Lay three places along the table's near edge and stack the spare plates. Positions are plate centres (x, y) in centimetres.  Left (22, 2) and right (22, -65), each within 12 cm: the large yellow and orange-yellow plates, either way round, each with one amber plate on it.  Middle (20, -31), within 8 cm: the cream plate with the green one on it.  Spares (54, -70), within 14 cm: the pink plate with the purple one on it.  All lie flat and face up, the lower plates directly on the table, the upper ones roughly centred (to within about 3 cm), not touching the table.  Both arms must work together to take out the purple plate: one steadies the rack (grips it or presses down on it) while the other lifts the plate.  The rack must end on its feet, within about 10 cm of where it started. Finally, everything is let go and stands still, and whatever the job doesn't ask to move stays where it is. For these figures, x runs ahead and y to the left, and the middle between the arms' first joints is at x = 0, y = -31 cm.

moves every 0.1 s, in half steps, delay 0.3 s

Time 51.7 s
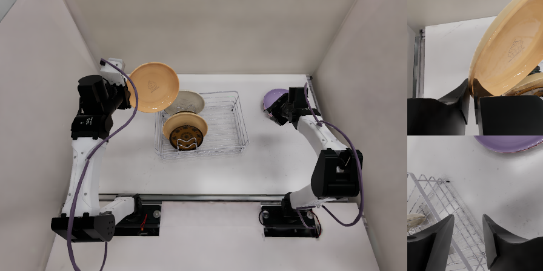C561 R572704393489574567567555450039 L436652378510536593599504488004

R443474480526468468500 L460594445470480463497
R443474480526468468505 L463594445470482463497
R443474480528468469505 L464594447471482464497
R443474480526468470505 L466596446473482463497
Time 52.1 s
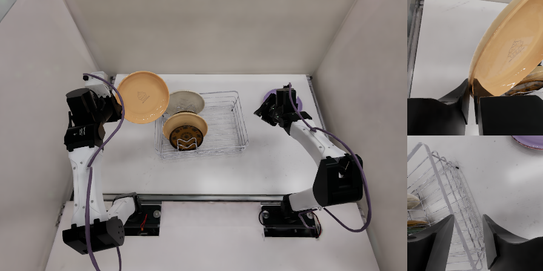C561 R560701390485568571583548471039 L426662369503545589599484504004

R443474480526468470500 L470596445473484463497
R443474480526468470500 L472596444474484462497
R442474482528468469500 L475594445474486462497
R442474482529468471500 L480596441473486460497
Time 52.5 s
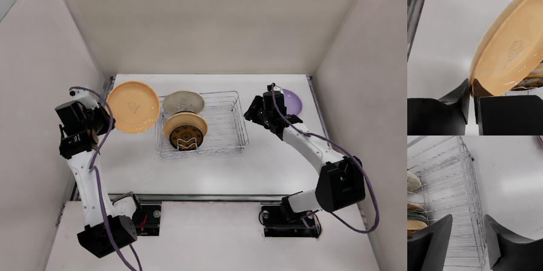C561 R550699387481564574591540489044 L418671362499552585595473518004

R442474482529470471500 L484596441475488459497
R442476482527470472500 L488600440475490459497
R441478484527470472500 L491604441474492457497
R439480485527468472500 L500604440474494455497
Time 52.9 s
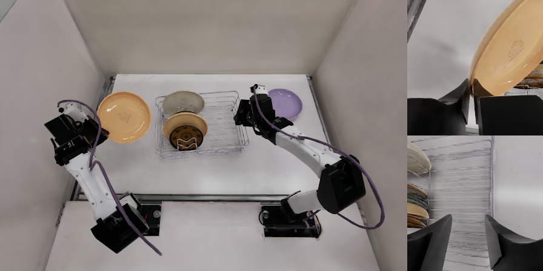C561 R537697384474560576596526513045 L409681354495560580586462535004

R437480489527468472500 L507604439476496454497
R437480492527468472500 L518604437476498454497
R435476493528468474500 L525602437477500452497
R435468496529468475500 L536602439479502454497
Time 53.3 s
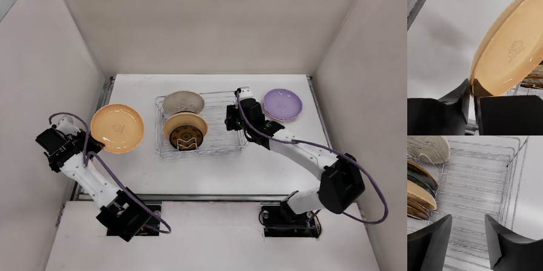C561 R527695379467556576594512532045 L403693346495569573575454548004

R434464499530468477500 L543600442480502453497
R436466502530468477500 L554600444480504453497
R439468503530468477500 L559596448479506451497
R457470505526478485500 L556570462485506460497
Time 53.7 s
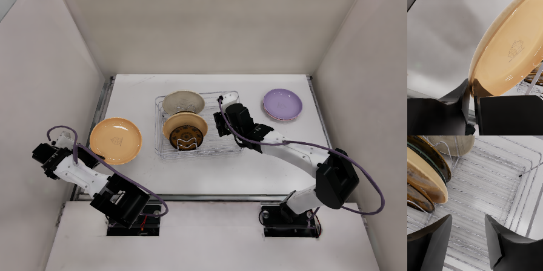C561 R518697376462555574588498547045 L400704339500575566566451557004

R466470506524478486500 L557564466484506462497
R470470509522480490500 L555558467485506467497
R468472510521480488500 L557564466482504466497
R470474506517484493500 L551554468484504470497
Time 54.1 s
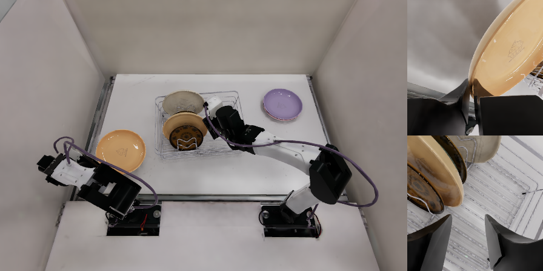C561 R509696375455553572577482561045 L403717333512581558558447562004

R472474505515484494500 L549546472484504472497
R476474504515484497500 L546540476485504474497
R477472506513484498500 L549542476484504472497
R476474504512486499500 L554542476483504471497
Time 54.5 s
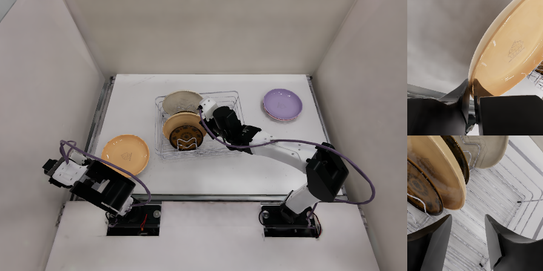C561 R507696375454552572571473565045 L406724331518582554555446564004

R476476504512486499500 L553538479485504471497
R476476504510488500500 L555534477485504471497
R475476502510486500500 L555532477485502471497
R475476502511488502500 L556532476483502471497
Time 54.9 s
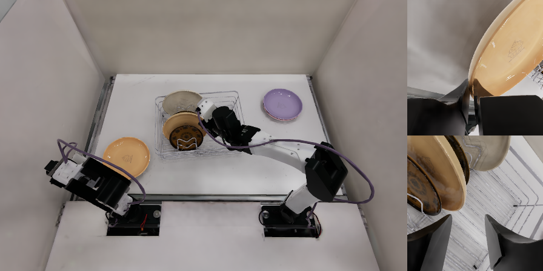C561 R506696376453551572567468567045 L406727330520584551554447566004

R477474501509488503500 L555526477485502471497
R478474500508492504500 L555520477486502473497
R481476501506492506500 L552516477488502475497
R481476501506494506500 L552514477488502475497
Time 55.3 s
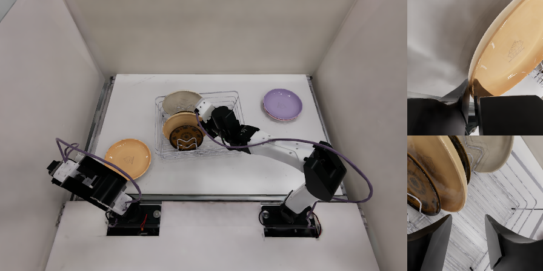C561 R506696376452551571563464569045 L406730330522584549553448567004

R481476501506494506500 L555514477489502473497
R484478501506496506500 L555514477489502473497
R488484501503496505500 L549510479492502477497
R496494501 L538502484493502483497
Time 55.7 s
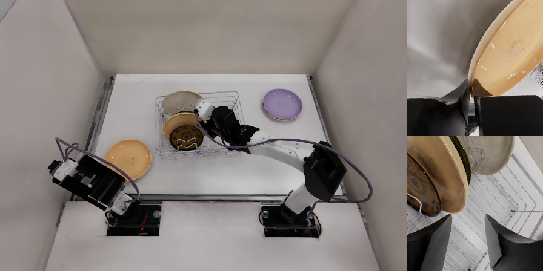C561 R505696376451551571562464569045 L406731330522585548553448567004

L525496490497502488497
L514496495498502494497
L509498499
L504498499
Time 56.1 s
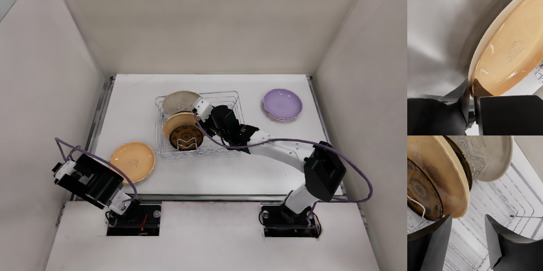C561 R503693376448548570561464570045 L411733328529585545549447569004

hold
hold
hold
hold
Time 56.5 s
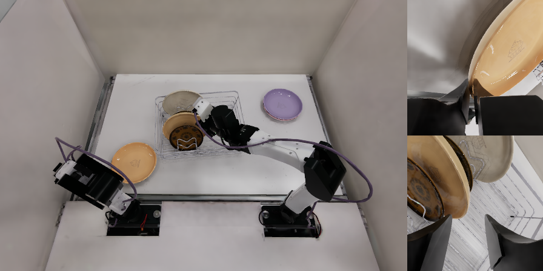C561 R503693376447548570561464570045 L412733327531584544548446570004

R492506510 L498508504500498500497
R483514521 L496516505
R474520530 L497514507500496500514
R470526535 L496510508500496500508
R470526535 L492504510501496502517
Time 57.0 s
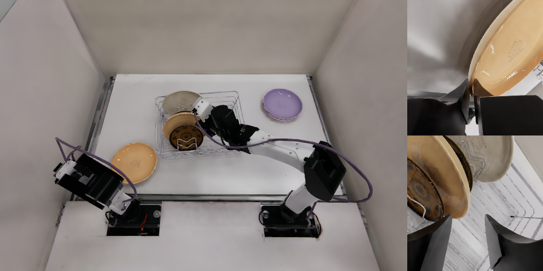C561 R502693377447548570561464570045 L413733327532584543548446569004

R473520538 L492502510502496503508
R480510528501500502483 L484484498501496504510
R490502517501500502483 L478468489
R497498507501500502460 L475444485
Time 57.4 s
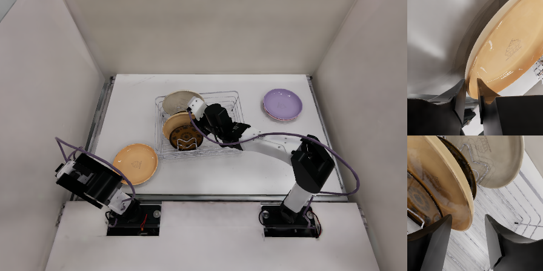C561 R498698380448549569560464571045 L414734327533584543547446570014

R499494506501500502471 L470424484502498506500
R501496504501502502483 L478412489500500507500
L490408490
L498436489
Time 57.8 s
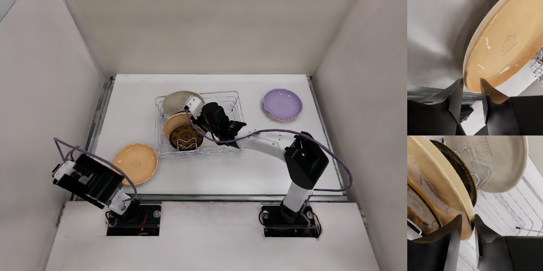C561 R496699384447549570560463571011 L413730326533584544546445570024

L500462490
R499480496505502504496 L500486490
R499462491511502505496 L494492492
R501434497512502504496 L487494495
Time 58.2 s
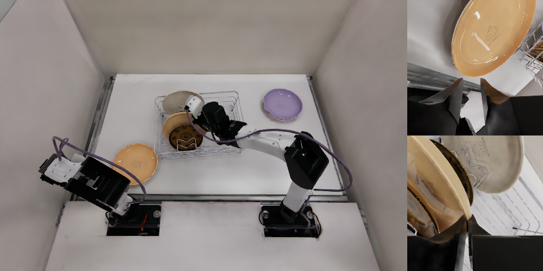C561 R496699384448549570560462571005 L411718326532584545547445569024

R499408503512502504496 L485496496499498506500
R499380506513500505496 L483496497499498506500
R498354511516502509496 L486498497499498506500
R502352511514502507496 L491500497
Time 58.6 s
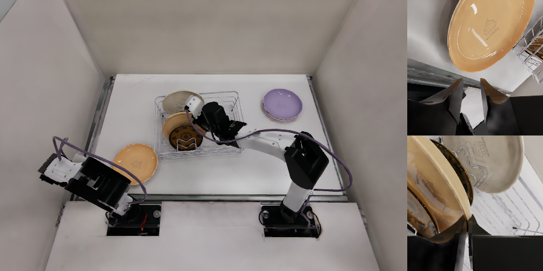C561 R496699384448549570559462571005 L412717325534583544546444569024

R505346514516502509496 L495502496
R507368510517502510496 L498502497
R515396504511502505496
R519428497
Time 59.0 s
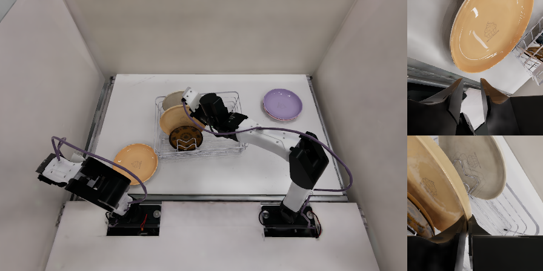C561 R494686386448548571559461570005 L411717325532584545546445570024

R518430498
R514440500
R514452500
R514468500501500494496
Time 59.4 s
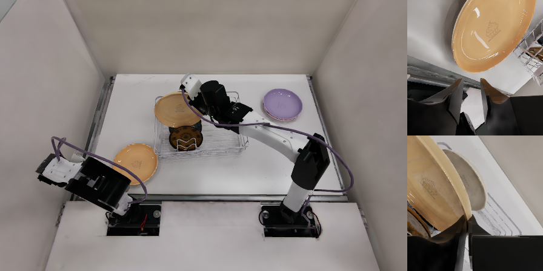C561 R493672387446543572561461569004 L411717325532584544547446570024

R514468500501500494496
R511466502
R511474505
R509482503503502493496
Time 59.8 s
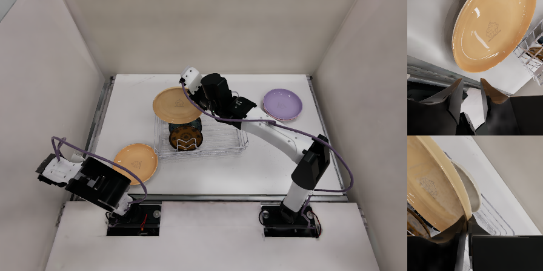C561 R493665387446542573561461569004 L411717325532584544547446570024

R508484504503502493496
R508482504503502493496
R508484504
R507486503
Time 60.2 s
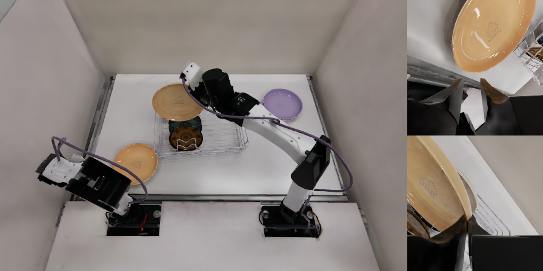C561 R494660387446542573561461568004 L411717325532584544547446570024

R507492503
R507494503
R508494504
R506494506
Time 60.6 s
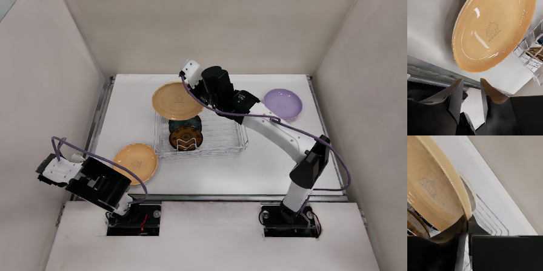C561 R494659387446542573561461569004 L411717325532584544547446570024

R505492504
R505492504
R505494504
R505498504
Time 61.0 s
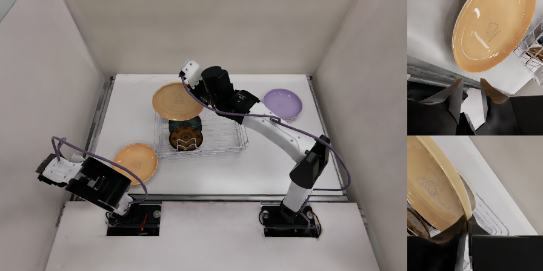C561 R494659387446543572561460569004 L411717325531584544547446570024

R504500502
hold
hold
hold
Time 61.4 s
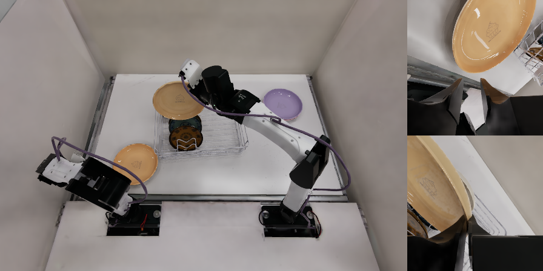C561 R494658387446542573560459568004 L411717325531584544547446570024

hold
R525504488491508511496 L510492515506508508500
R551506475482516520496 L519482531510516515500
R575514461475522527496 L528474544516522520500
R586508449472524531496 L534470550519522521500
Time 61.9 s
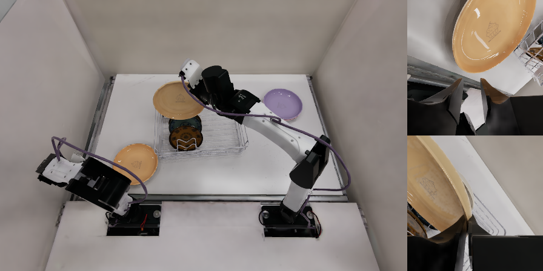C561 R494658387447542574561458568004 L410717325531584544547446570024

R586504442473524535496 L532472551521520520506
R579508439471524536496 L531472554521520517506
R575524440470522535496 L533474555521520517506
R572536442468522531496 L532476558521520517500
